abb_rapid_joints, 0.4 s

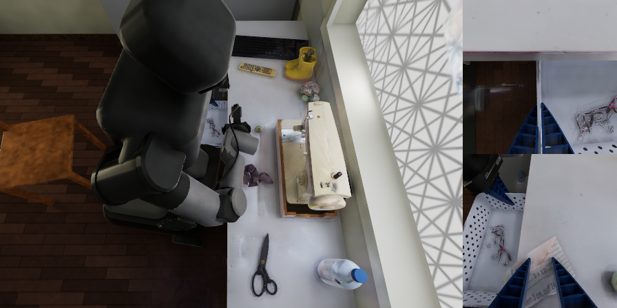R joints -42 -10 84 -82 133 -36 68, 130 216 13, -14 66 -74, 97 22 1, 30. L joints 50 45 -20 -94 -45 1 -1, 4 380 -67, 43 -2 -90, 15 -98 9, 3. Camera 194 -336 980, -6 39 -92, 99 15 0
T_ROB_R: MoveAbsJ [-42.3,-10.3,84.3,-82.1,132.6,-35.8,67.5], vmax, fine, tool0;
T_ROB_R: g_MoveTo 30.5;
T_ROB_L: MoveAbsJ [49.6,45.1,-19.7,-94.3,-45.4,0.8,-1.4], vmax, fine, tool0;
T_ROB_L: g_MoveTo 3.0;

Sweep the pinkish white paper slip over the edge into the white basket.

T_ROB_R: MoveAbsJ [-40.0,-9.2,86.0,-80.5,132.3,-31.7,65.4], vmax, fine, tool0;
T_ROB_R: g_MoveTo 30.3;
T_ROB_L: g_MoveTo 0.0;
